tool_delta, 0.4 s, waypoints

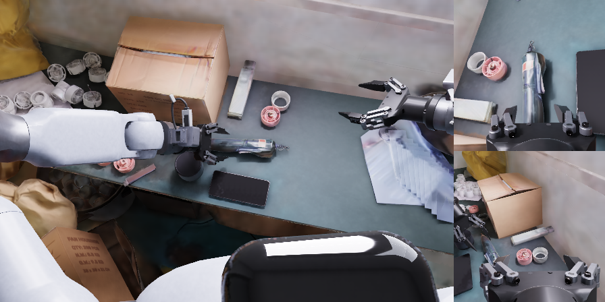R 280 714 428, -65 57 50, 60 -1 80, 89. L -1 914 401, 62 75 24, -4 34 -94, 63. Camera 989, 0 92 39, 100 0 0

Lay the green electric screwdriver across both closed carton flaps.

R499500500500500500501 L499496506501500500502
